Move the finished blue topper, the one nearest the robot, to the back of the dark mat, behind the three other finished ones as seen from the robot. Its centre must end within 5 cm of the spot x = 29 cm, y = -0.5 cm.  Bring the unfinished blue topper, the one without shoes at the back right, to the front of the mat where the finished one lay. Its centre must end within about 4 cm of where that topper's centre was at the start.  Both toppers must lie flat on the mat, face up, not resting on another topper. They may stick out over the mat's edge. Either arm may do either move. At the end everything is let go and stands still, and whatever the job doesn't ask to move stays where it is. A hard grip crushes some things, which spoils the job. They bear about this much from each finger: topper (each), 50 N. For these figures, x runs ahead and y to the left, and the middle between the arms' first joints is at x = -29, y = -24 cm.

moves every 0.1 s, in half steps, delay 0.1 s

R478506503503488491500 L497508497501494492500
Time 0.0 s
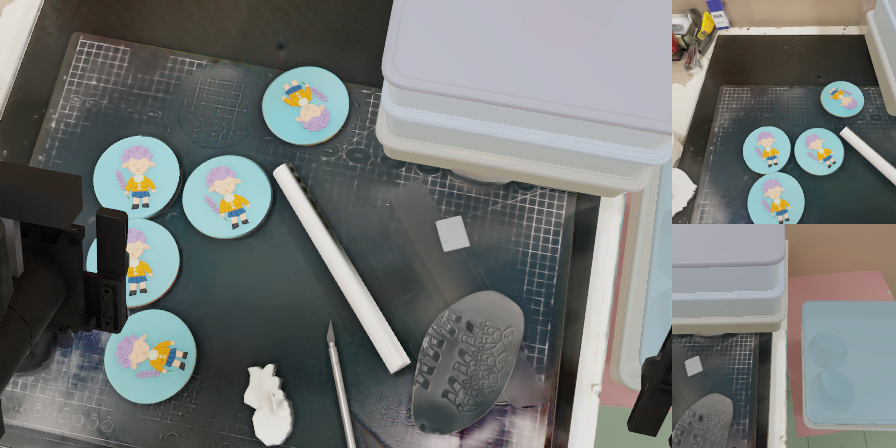C573 R574671270515567573598502479074 L449669296513566574598502482073

R458512505506474481500 L492514493501488485500
R441524499504464474495 L490526486499482478500
R438548490497462472495 L485546476492478474500
R440560490494462468495 L489556475488478473493
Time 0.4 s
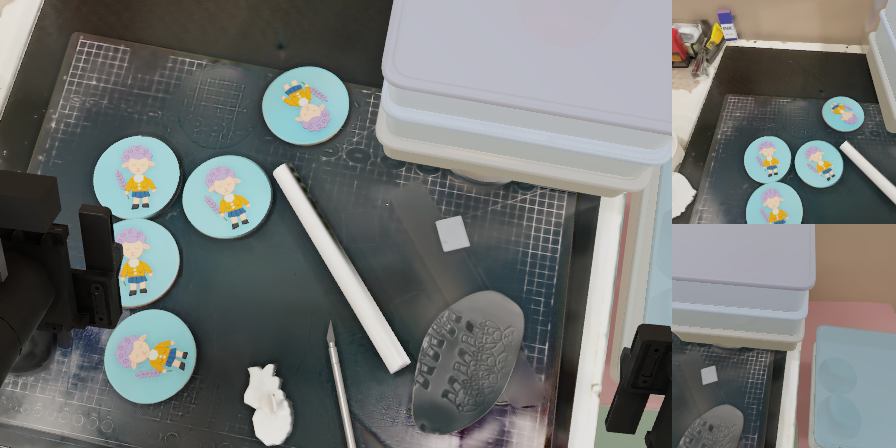C573 R565668273509557581600493494066 L447668296512561578599495489073

R444560490494462466500 L491556478489480471493
R444556490495462465500 L492552478491480472500
R446554490498462463500 L491550476491480470500
R446554490498462461500 L491550476491480470495
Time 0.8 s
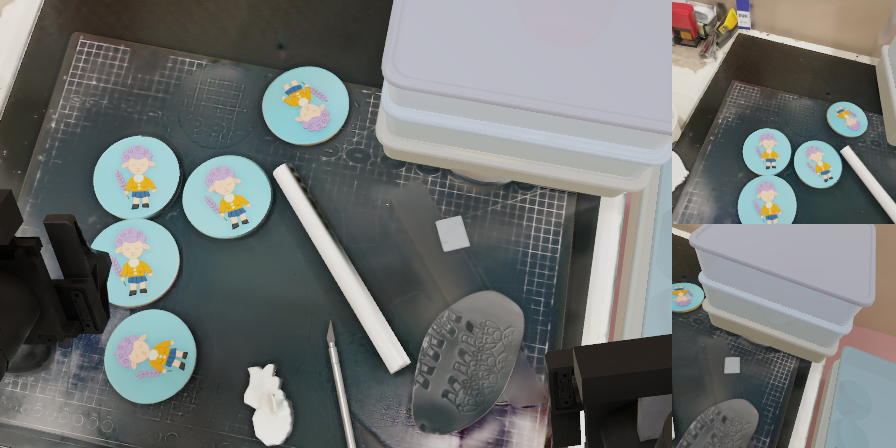C573 R554671275499553585596478515065 L445672294511560580598482500066

R449556489498462461500 L491552476491480470495
R449556489498462461493 L493552477489480469500
R448556491498462461493 L493554477489480469500
R448556491498462461495 L495552477491480470496
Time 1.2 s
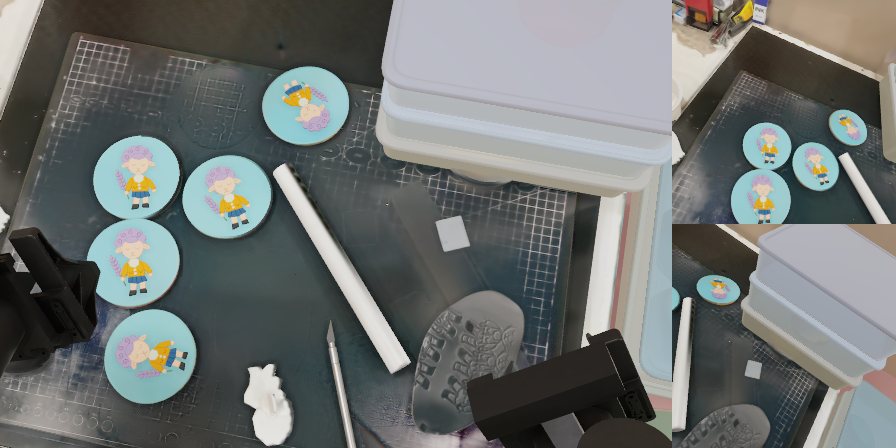C573 R544674275489550586586462533054 L443676293510558581594469511060

R448558491498462461500 L496552475491480470500
R448562491499462460495 L493552477489480469495
R448568493497460459500 L493552477489478469500
R448572493496460456500 L493554477491480470500
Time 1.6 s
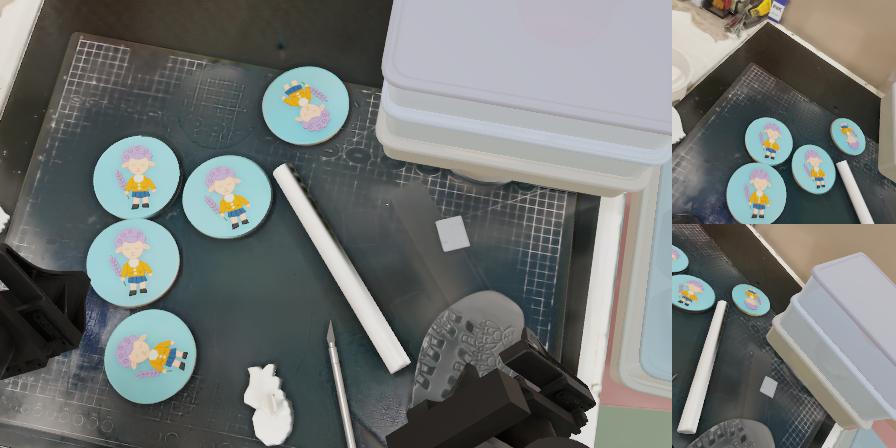C573 R533675276478546586571447546053 L441679291509556582588456521054

R446572492498460457500 L493552477491480470500
R444570492498460457495 L493552477491480470495
R446570492498460457495 L495552477490480467495
R446570492498458457500 L496554475490480467500
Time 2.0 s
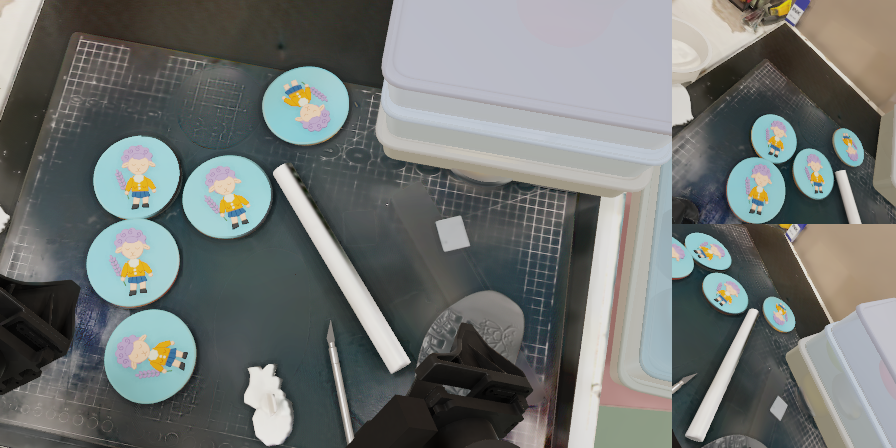C573 R523679278469546583550434556046 L439683289507555584578445529047

R444572492499458458500 L495554477490480467500
R442572491499456458496 L496552475492480468496
R441572488499456458500 L495552477492480468500
R441572488499454458495 L496552475492480468494
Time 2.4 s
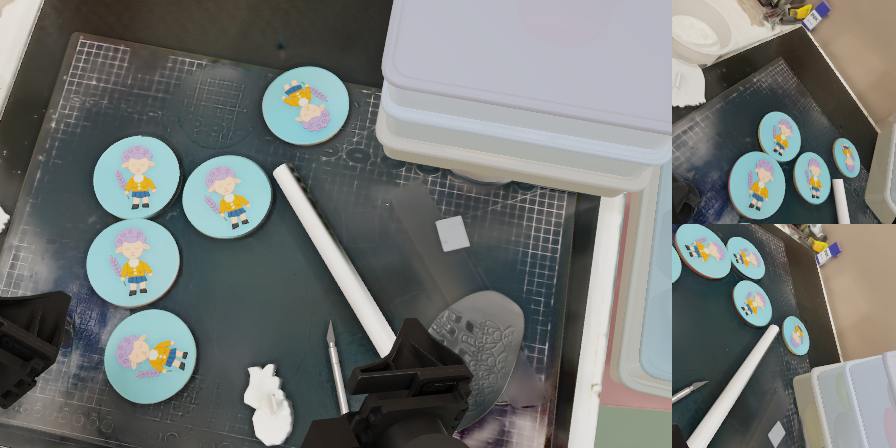C573 R513682279461549578525424560042 L437687287505553585566435537041

R438566490499454460500 L495554477490480467500
R436562491501454460500 L496554475490480467500
R432552494505452461500 L495552477492480468500
R427538499508452465495 L496552475492480468495
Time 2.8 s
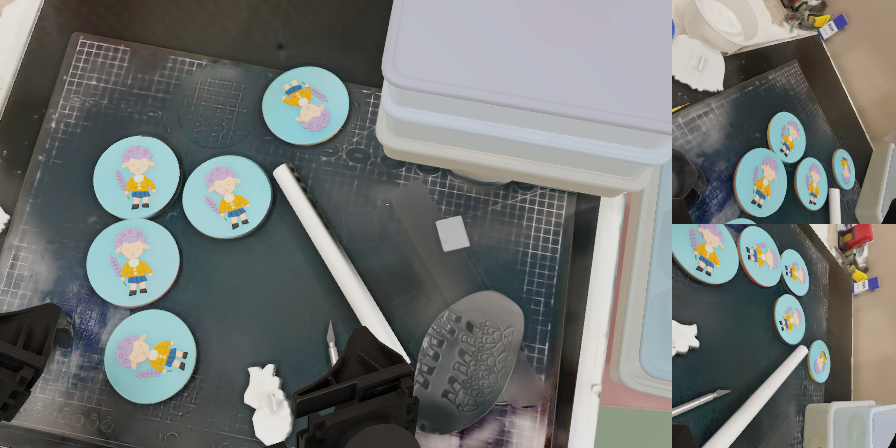C573 R504691278455557569497422562042 L435691285503552585553427543042

R425528502509452467495 L496552475492480468495
R425526502509452467500 L496554475492480466500
R426530500510452465500 L495554477492480466500
R427534497508450465495 L496554475491480465496
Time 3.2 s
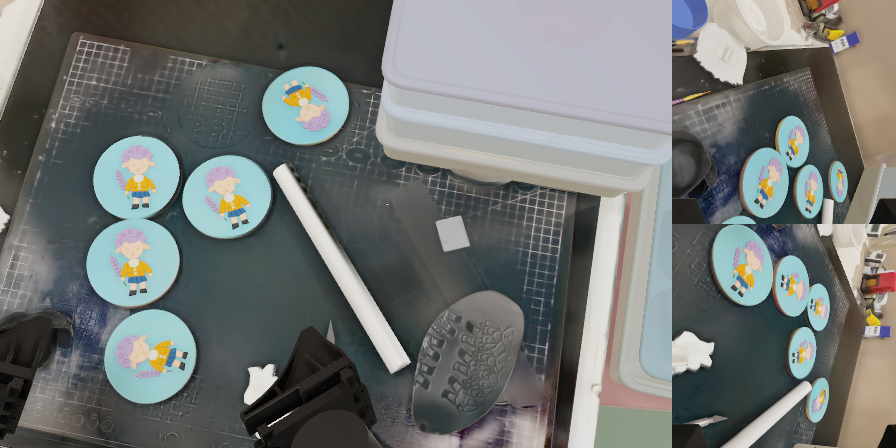C573 R494692280449560562472420554036 L433694283500551586537420548035

R428540495506450464495 L498552476491480465500
R430542495508450465495 L498552476492480466494
R428540495508452465500 L499554477492480466500
R430550494506452464500 L506562477487484468500
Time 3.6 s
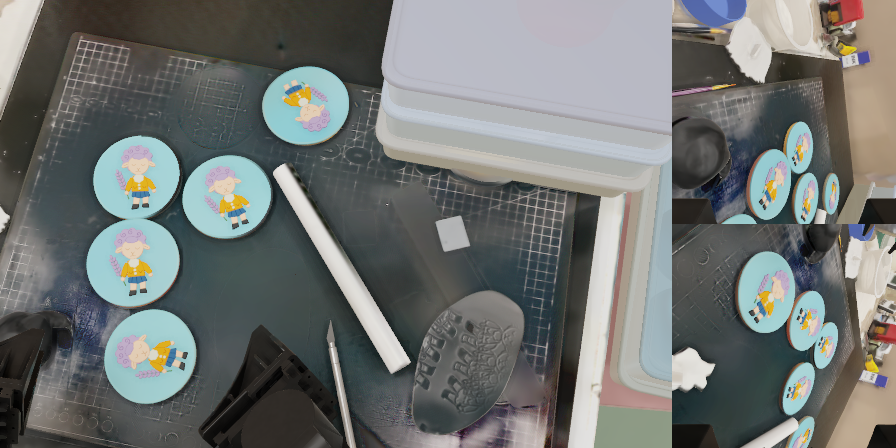C573 R483695281446566553449425542030 L431698281498551586521416551029

R436556495504454468500 L510566478485488470500
R454550493504464476500 L511558480487492477500
R470554490496472488500 L513558481483498482500
R474554489489480494500 L515556482482502485500
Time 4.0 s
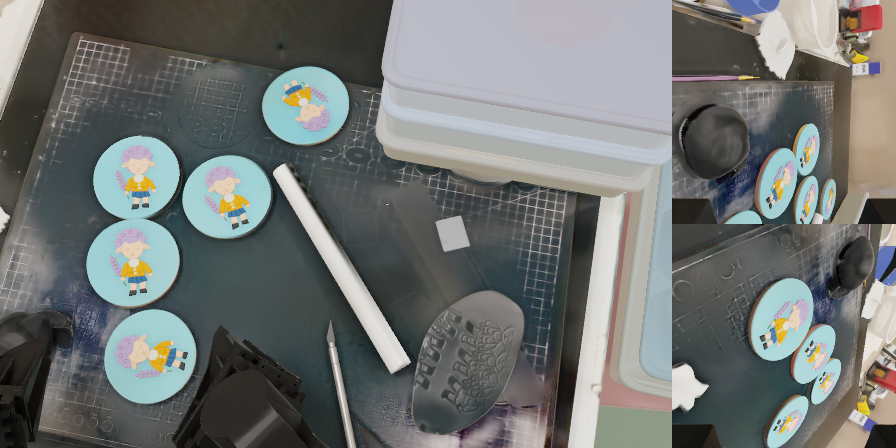C573 R476700282446571545434431529029 L432702280499554584511416553029

R477556492485484499500 L514556484481502487500
R481552494485488501500 L514552484484502490500
R485546493487490502500 L515548482484502490500
R490540499489492503500 L515548482486504491500
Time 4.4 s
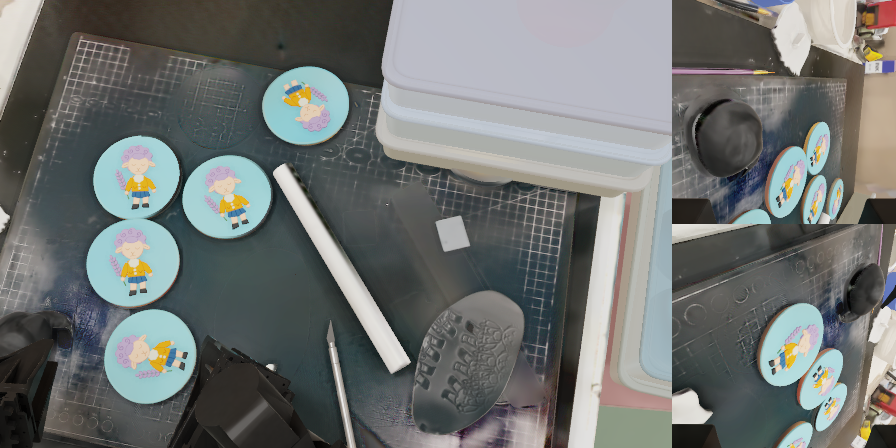C573 R472705280442572538433431528029 L432705280500557582509418556029

R492540499489492503500 L515548482484504490500
R494540500489492501500 L517548480484504490500
R494542500489494501500 L517546480486504491500
R494536500489494501500 L515542480487502494500
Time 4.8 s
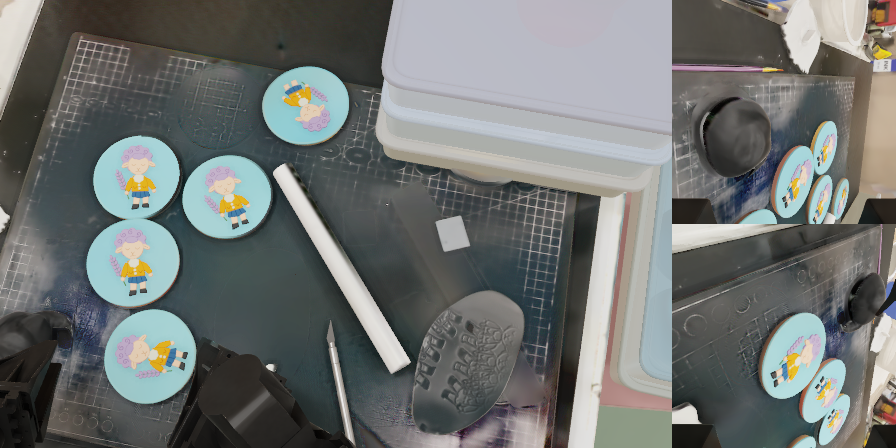C573 R471708281439572534434431529029 L432707280502559581508419558029

R498530499492496499500 L515540480487502494500
R501526498494498498500 L515540480487502494500
R503526499495498496500 L513538479487502494500
R503526499495498496500 L513538479487502494500
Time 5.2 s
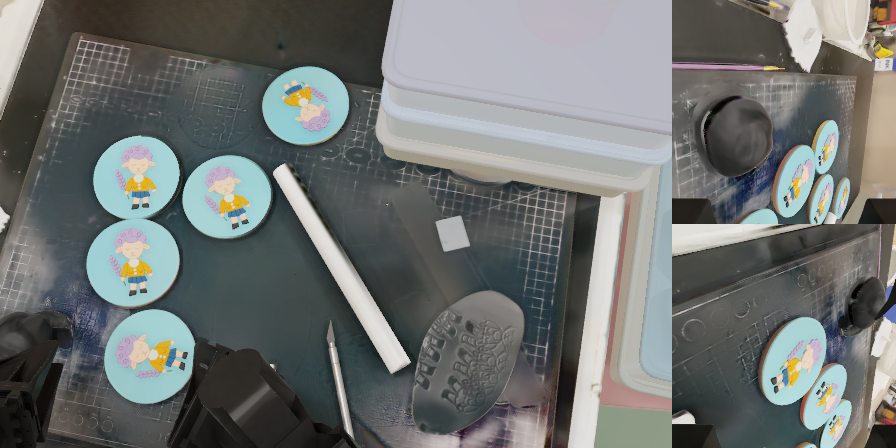C573 R471709281438572533434430529029 L433707280502559581508419559029

R503526499495498496500 L513538481487502494500
R503522497 L512532483489502494500
R503514499 L508520490493502496500
R503508499 L504508495
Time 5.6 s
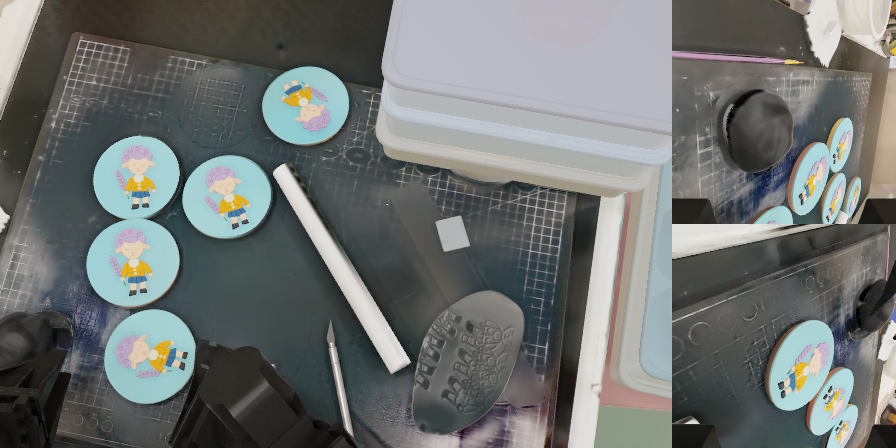C573 R471711281439573531433432530029 L434712278503563578507422562029

R503506499 L503504497
R503504499
hold
hold
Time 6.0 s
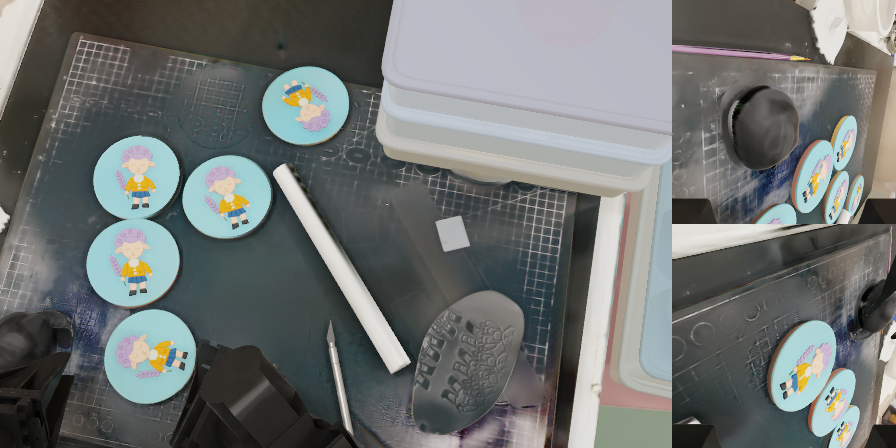C573 R471711281439573531433432530029 L434712278505563578507422563029

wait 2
R483508507495496503500 L504508520497504497500
R466514514492494504500 L507514536494508494500
R463512515494494504500 L508506540496508494500
R477512507495494503500 L502492539503506499500
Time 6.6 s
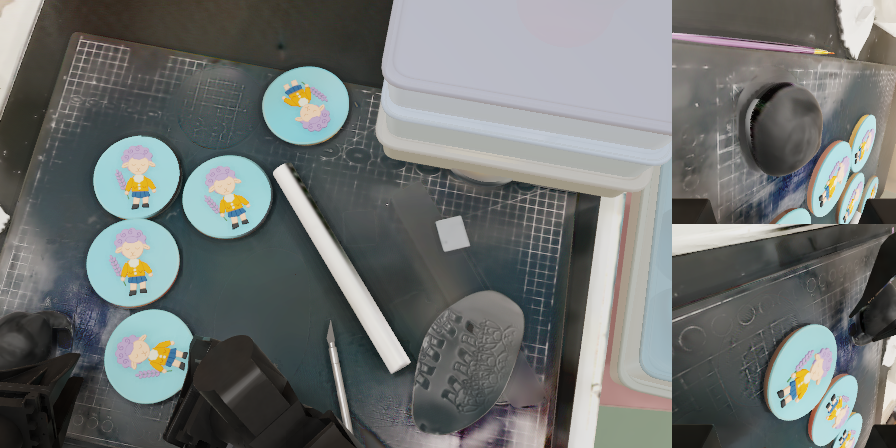C573 R467714283438574527433432530029 L436719278510570571505428570029

R489516501495494503500 L495482539508504503500
R494520500495494503500 L496490532506504502500
R496522501 L494494530505504504500
R495514503 L494488530507504504500
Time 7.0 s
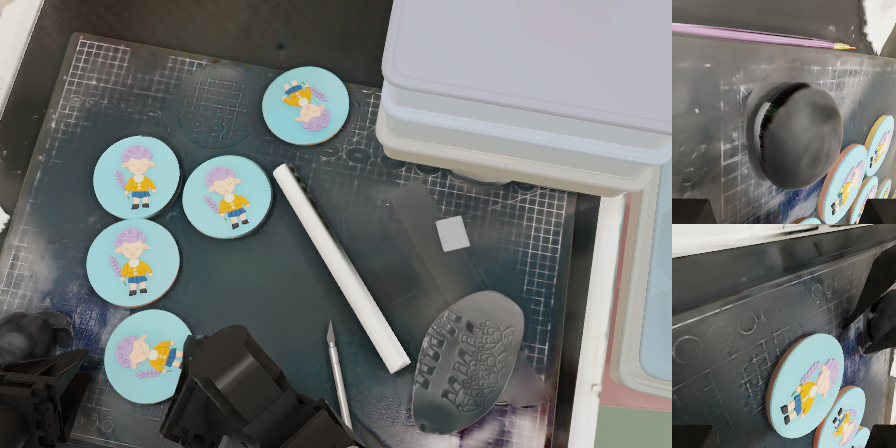C573 R467718283438575523432434531029 L436721280511570570505429570029

R500500500500500500500 L500500500500500500500
R500500500 L500500500
L501488498
L499490497
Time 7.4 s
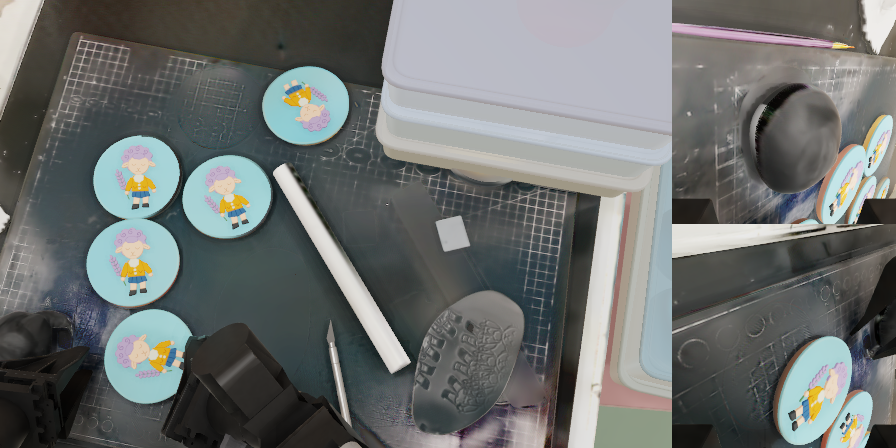C573 R466719283437575523432434531029 L436721279512571570504429571028

L497490501
L496490507
L496490507
L496482513507504504500
L496474518510508508500
L495470521510506508500
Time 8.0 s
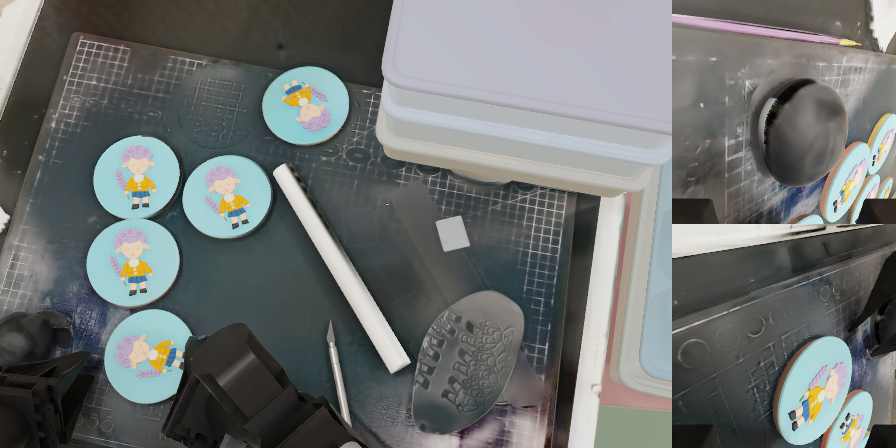C573 R466719283437575523432434531029 L437721279512571569504430571028

L493464527511506506500
L490464530513504506500
L487462532515502507500
L488470530513502506500
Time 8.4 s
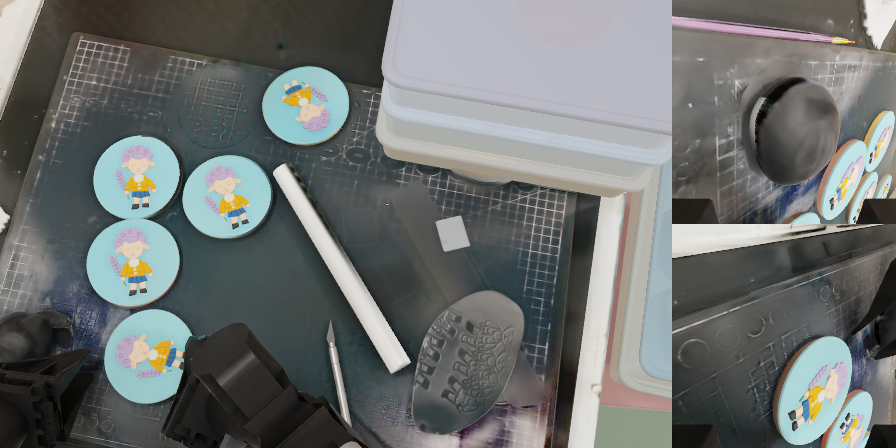C573 R466719283437575523432434531029 L437720279513571569505430571028

L488472530513502506500
L488474530513502506500
L489474528513502506500
L492476525511502506500
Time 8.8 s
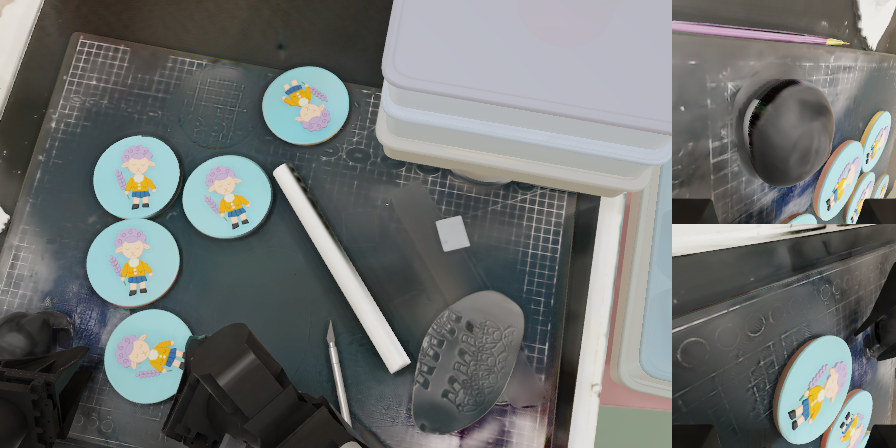C573 R467719283438575523432434531029 L437719280513570570505429570028

L492476525511502506500
L490476524511502506500
L491480520507500504500
L496488511
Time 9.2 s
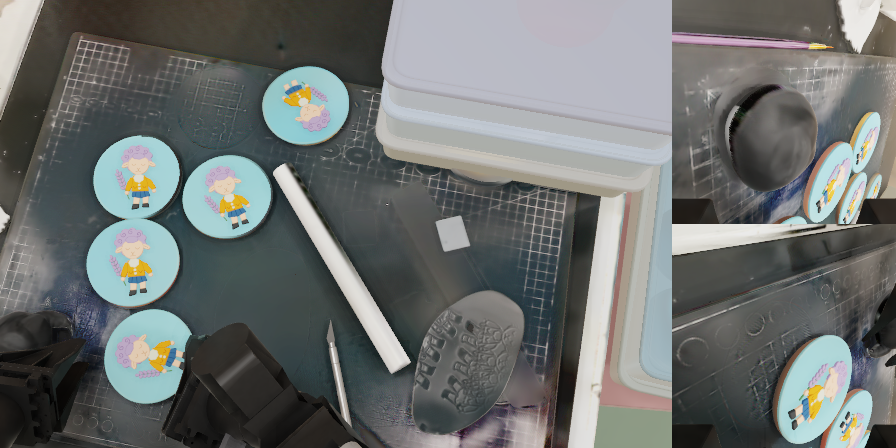C573 R467719283438575523432434531029 L436717283512568573507427567028

L499496504
hold
hold
R498500499499498502500 L498506499
R496500501 L498510499497500501500
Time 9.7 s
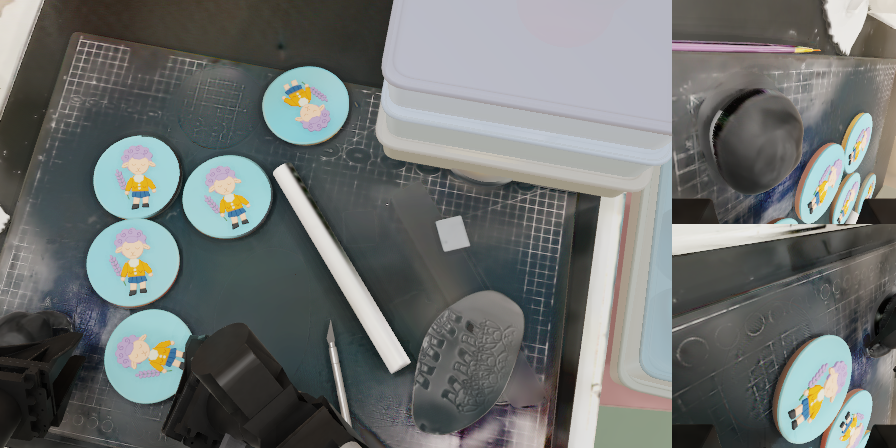C573 R466719283437574523432433531029 L435716283512567573507426567028

R496504499 L498514499
R496506499 L499516497494500500500
R496508499 L499514497
R497512497 L498512499
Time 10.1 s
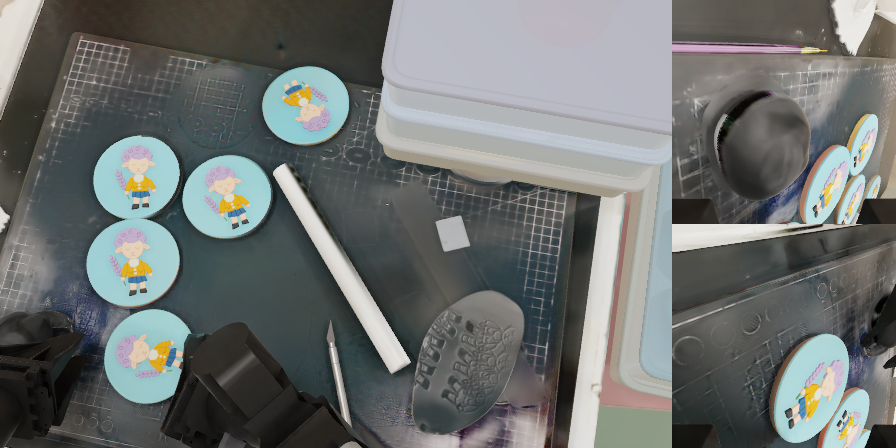C573 R466718283437574524433433531029 L436718283512569571507428569028

R499512497 L497508501
R499514496 L498506499
R499514496 L499504497
R499514496
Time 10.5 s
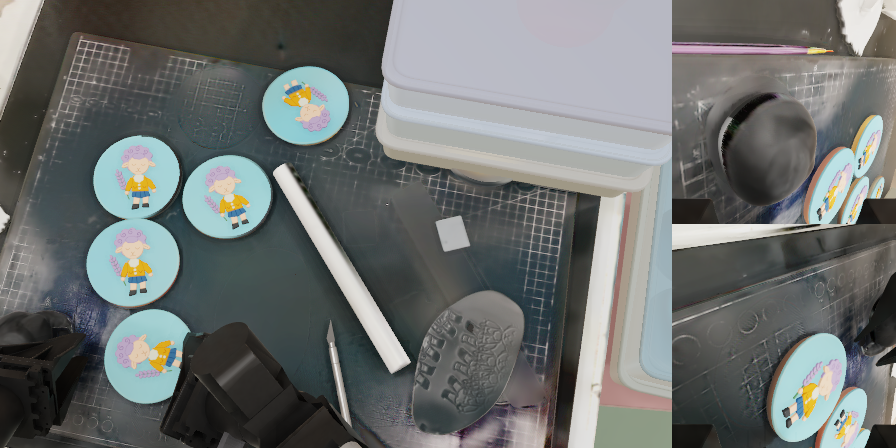C573 R466718283437574524433432530029 L435719283512569571507428569028

R499514496 L499504497
R499512496 L499504497
R499508496 L499504497
R499504497 L499504497
L499504497
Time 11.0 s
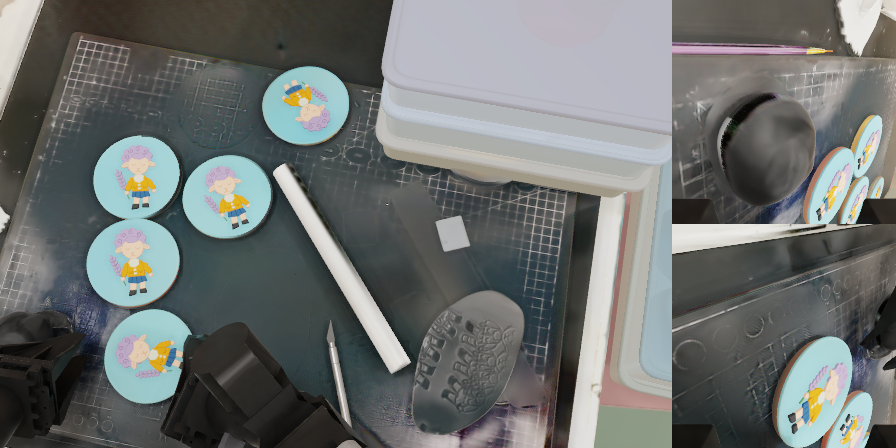C573 R466719283437574523433433531029 L435719283512569571507428569028

L499504497
L501504498
L501504496
L501504496
R502504501500498500500 L501508496496502499500
R502506501 L501512496
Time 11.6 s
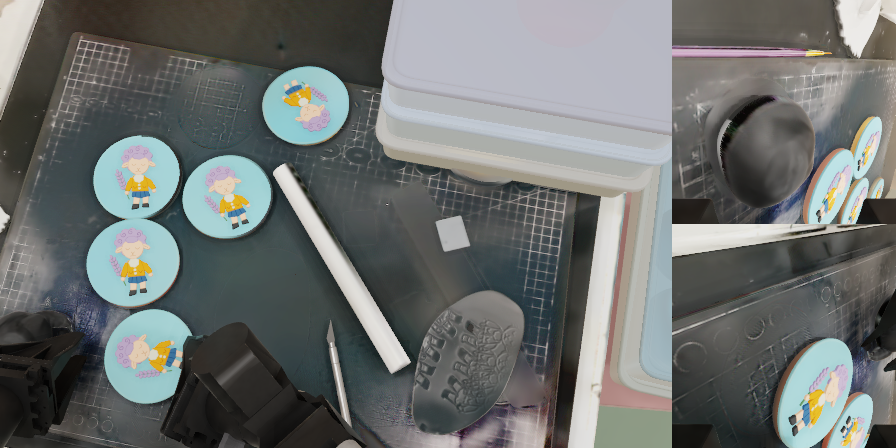C573 R466720283437574522433433531029 L435719283512569571508428569028

R502508501 L503514499
R502510501 L504510501498502499500
R504512501 L503510499
R504514499496498499500 L503512497
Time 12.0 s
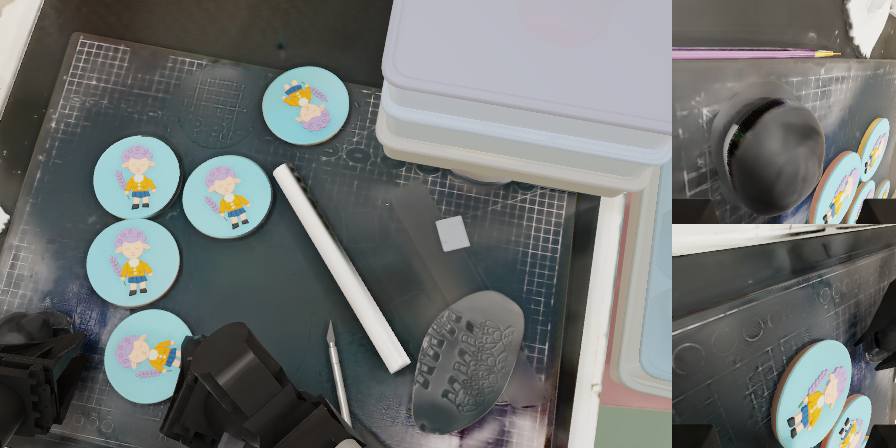C573 R465720283436573522433432530029 L435721284512570571508428569028

R504514499 L501510496
R504512499 L502510494
R504512499 L503510492494502498500
R504514499 L504510493494502498500
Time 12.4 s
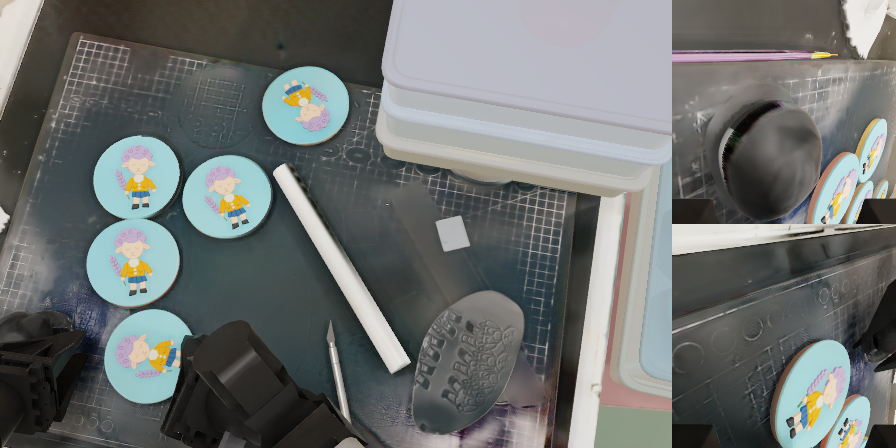C573 R465720283435573522433432530029 L435721284512569571508428569028

R504512499 L504510493
R504512499 L504510493
R504512499 L504510493
R504512499 L504510493
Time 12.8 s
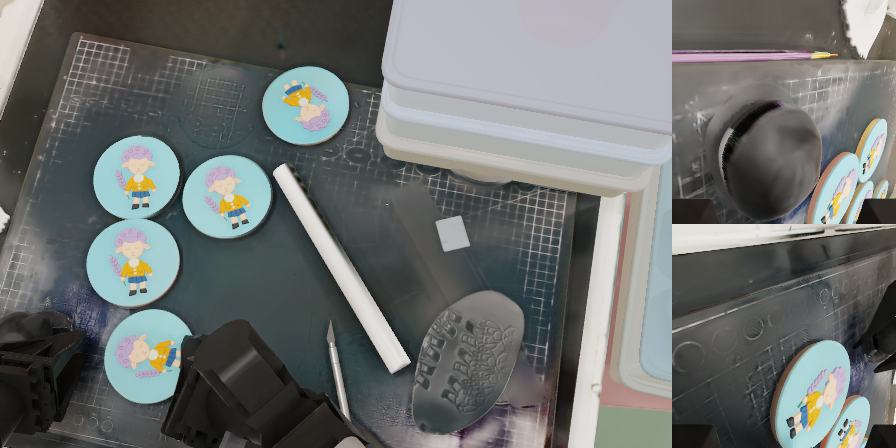C573 R465720283435573521433432529029 L435721284512569571508428569028

R504512499 L504510493
R504512499 L504510493
R504512499 L503510492
R504512499 L503510492
R504512499 L504510493
R504510499 L505502497494504498500
R504508499 L506494502493506496500
R504506499 L508494501493506496500
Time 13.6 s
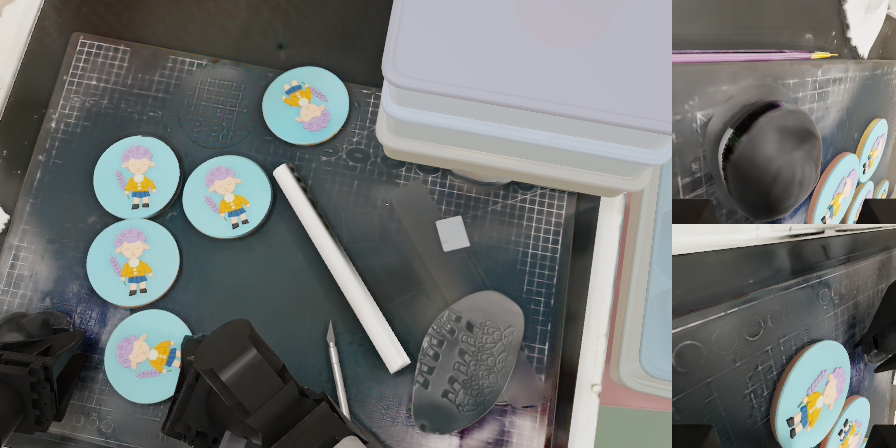C573 R465720283435573521433432529029 L435721284513571570508429570028

R504504499 L511494499497506495500
R504504499 L519494494499510491500
R504502499 L527494490497514489500
R504502499 L535494489499518485500
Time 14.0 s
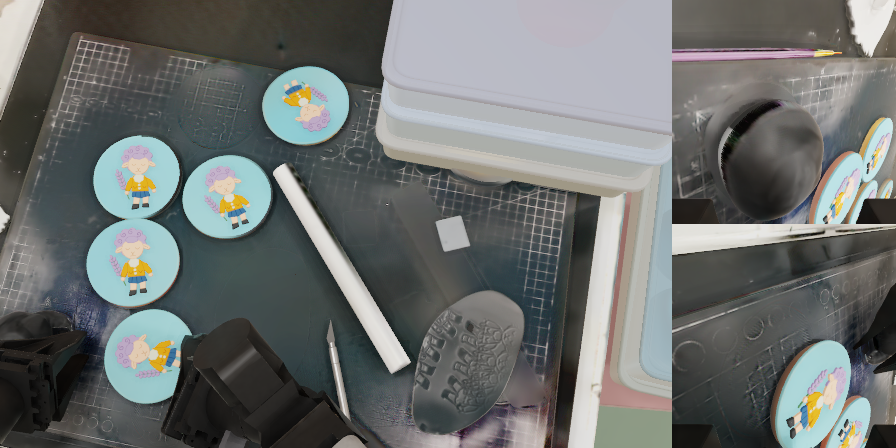C573 R465720283435573521433432529029 L436721284515571568509430571028

R504502499 L537496491500520481500
R504502499 L532496494499516483500
R504502499 L532496494499516485500
R504500499 L532496492500514487500
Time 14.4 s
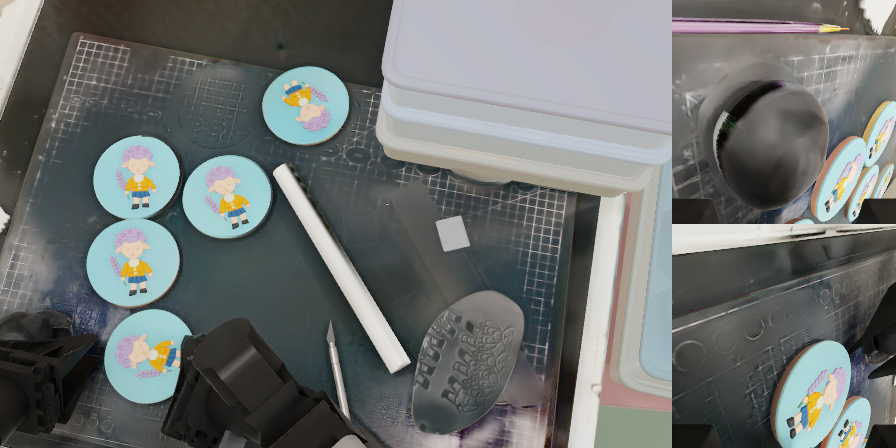C573 R465720283435573520433432529029 L439721283523571567509430571028

R504500499 L532496494500514487500
R504500499 L534496492500514487500
R504500499 L534496494497512489500
R504500499 L532498494499510491500
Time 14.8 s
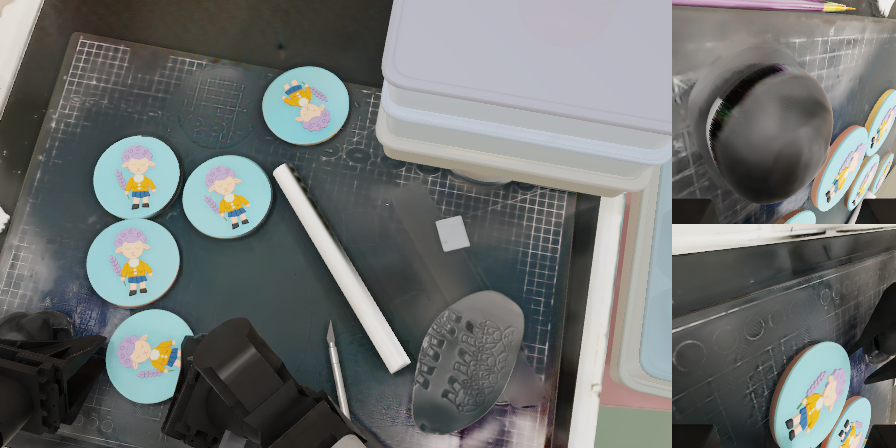C573 R465720283435574520432432529029 L441721283527570566509430570028

R504500499 L525496496498508493500
L520498496498506493500
L520496496498506493500
L521496494498506493500
L520496496498506493500
L518496496498506493500
L518496496498506493500
L518496496498506493500
L518496496498506493500
L518496496498506493500
L518496496498506493500
L516496495498506493500
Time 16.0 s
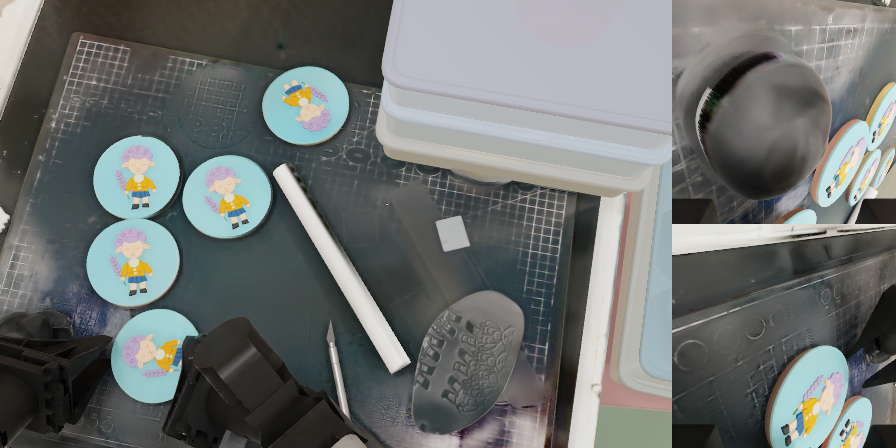C573 R465720283436574520432433530028 L442721283528570566510430570028

L516496495498506493500
L516496495498504493500
L515496494500504494500
L512496496500504494500
